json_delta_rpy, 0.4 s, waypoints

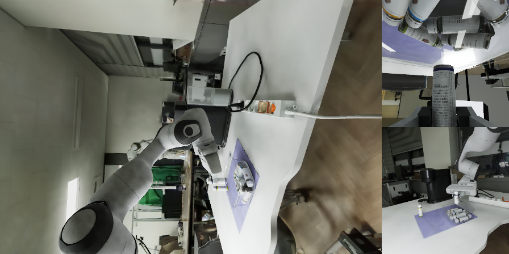R 595 14 134, -47 83 -32, -87 -49 0, 23. Camera 44 -495 315, 88 46 -11, -8 -9 -99

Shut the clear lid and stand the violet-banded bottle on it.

{"arm": {"position": {"x": 0.8, "y": 0.5, "z": -17.1}, "rotation": {"roll": 0.1, "pitch": 0.2, "yaw": 0.3}, "grip": 0.23}}
